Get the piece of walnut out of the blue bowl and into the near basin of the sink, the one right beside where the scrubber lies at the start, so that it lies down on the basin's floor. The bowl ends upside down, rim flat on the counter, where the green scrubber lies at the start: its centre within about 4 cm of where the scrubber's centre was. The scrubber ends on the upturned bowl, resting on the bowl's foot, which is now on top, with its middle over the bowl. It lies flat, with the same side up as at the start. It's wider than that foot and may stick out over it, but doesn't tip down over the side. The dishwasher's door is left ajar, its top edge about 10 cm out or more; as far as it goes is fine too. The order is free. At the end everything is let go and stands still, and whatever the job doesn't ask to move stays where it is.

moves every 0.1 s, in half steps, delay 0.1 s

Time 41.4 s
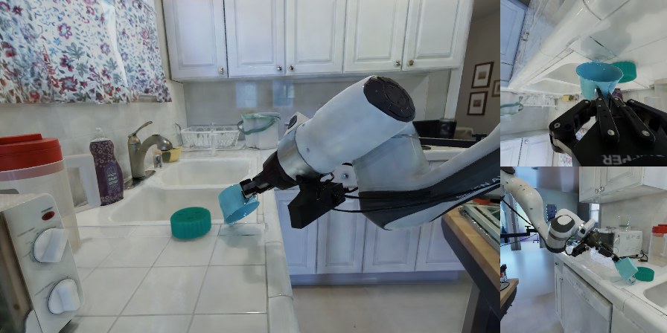C515 R500555374449557564424503436009e611464282

R540572460496500505491
R534568469498500507491
R528564474498498507491
R523562478
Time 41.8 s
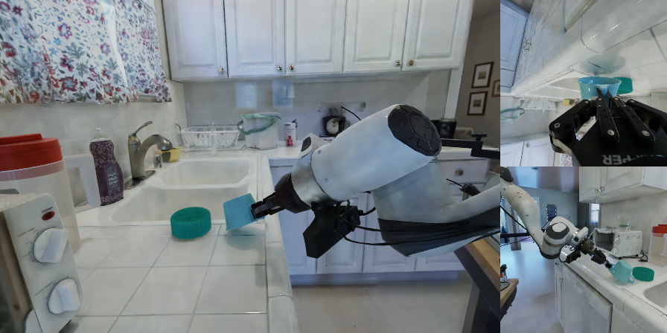C515 R504563369448557564423503436009e613470278

R523562480
R520560483
R518560484
R516554485
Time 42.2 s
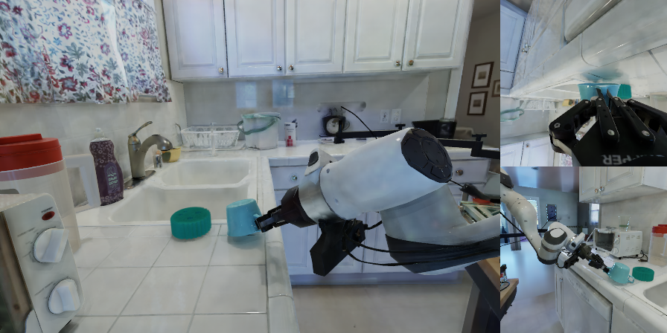C515 R505569368447556564424502435009e614475277

R514548485
R512540486
R510534487494500502491
R510528487494500502491
